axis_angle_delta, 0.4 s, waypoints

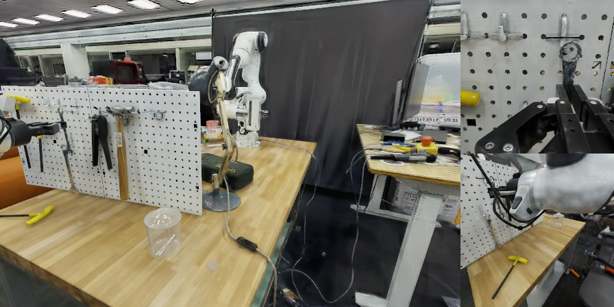R 536 382 293, 97 26 0, 26 -97 0, 12. Camera 170 -492 444, 82 49 -30, 52 -86 1

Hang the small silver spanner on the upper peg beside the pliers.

position: 0.9 0.0 -0.4; rotation: 0.52 -0.26 -0.81 0.2; gripper: 0.0
